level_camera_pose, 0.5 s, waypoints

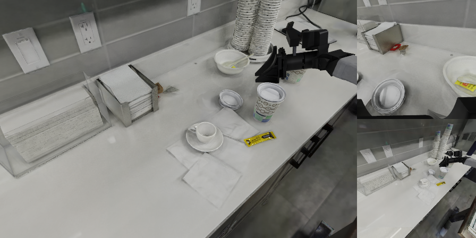R 308 508 681, -94 30 18, 24 15 96, 47. Camera 592, 1 74 68, 100 -2 0
R577627420406530518524515596047

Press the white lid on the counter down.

R577626419405528516521516597047
